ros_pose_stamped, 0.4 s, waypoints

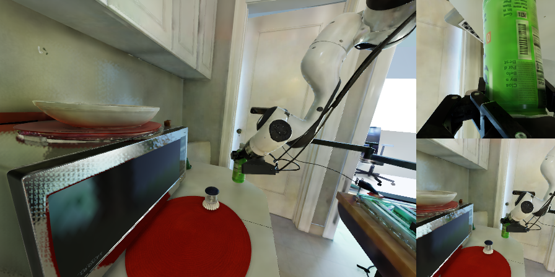R 529 -318 154, 36 -73 -58, 90 44 1, 64. Camera 478 391 400, 31 -93 -21, -94 -33 7
pose: {position: {x: 0.5294, y: -0.3179, z: 0.1537}, orientation: {x: 0.472, y: 0.753, z: -0.241, w: 0.390}}
gripper: {position: 0.0643}

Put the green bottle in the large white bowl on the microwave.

pose: {position: {x: 0.5550, y: -0.2749, z: 0.2971}, orientation: {x: 0.399, y: 0.793, z: -0.204, w: 0.413}}
gripper: {position: 0.0240}
